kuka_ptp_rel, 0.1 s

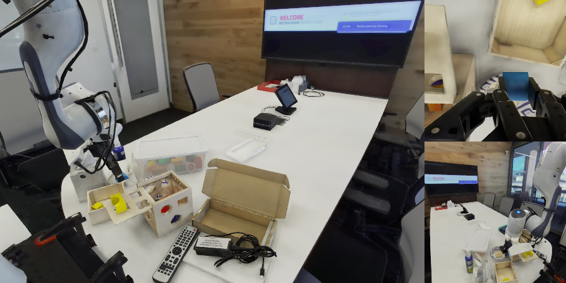R joints 15 26 7 -140 -74 167 107, 409 213 151, 21 -8 -98, 26 97 -2, 30. Camera 75 -490 636, 69 56 -45, 62 -78 -2

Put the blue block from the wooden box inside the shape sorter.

PTP_REL {A1 -4.20, A2 -0.68, A3 0.22, A4 -0.46, A5 1.37, A6 1.71, A7 -8.65}
GRIP(0.2)
